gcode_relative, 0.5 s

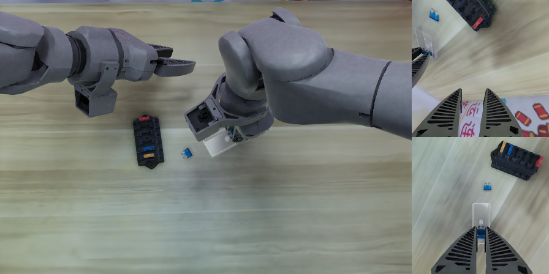R 232 -229 39, 0 0 -100, 95 31 0, 16. L 375 -146 95, 24 -62 -74, 74 62 -28, 50. Base. Camera 35 -121 786, 25 -7 -96, -19 -98 2

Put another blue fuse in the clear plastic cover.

T1 G91 G1 X-0.3 Y3.4 Z0.0 A0.3 B0.1 C0.0 S13.9
T2 G91 G1 X0.0 Y0.0 Z0.0 A0.0 B0.0 C0.0 S52.0
